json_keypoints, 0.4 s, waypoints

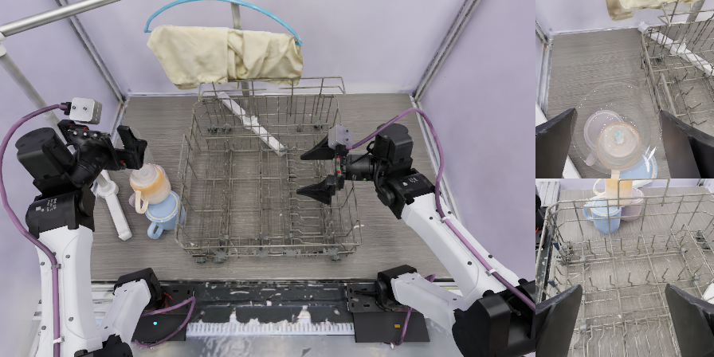R 238 -85 268, 15 98 -14, 99 -15 6, 88. L 301 328 319, 95 -14 -26, -15 -99 0, 88. Camera -112 -6 856, 50 1 -87, -1 -100 -1
{"right": {"points": [219.3, -201.9, 284.7, 184.5, -76.7, 264.3, 290.7, -92.3, 270.8]}, "left": {"points": [185.9, 344.4, 351.0, 292.7, 274.4, 319.2, 308.3, 380.9, 319.7]}}

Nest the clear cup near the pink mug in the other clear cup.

{"right": {"points": [219.4, -201.9, 284.6, 184.1, -76.7, 264.2, 291.3, -92.4, 270.8]}, "left": {"points": [166.8, 341.2, 388.0, 278.1, 273.9, 367.8, 291.5, 381.4, 374.5]}}
